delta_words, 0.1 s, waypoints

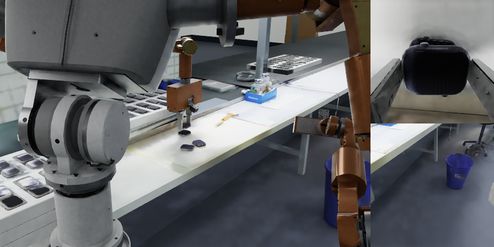R 406 400 1065, 24 37 90, 96 4 -27, 84. L -1 458 1272, -1 100 -1, -56 -2 -83, 45. Camera 500, 0 34 94, 100 0 0

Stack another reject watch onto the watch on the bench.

R right 0 L down 7 cw 3 close 10
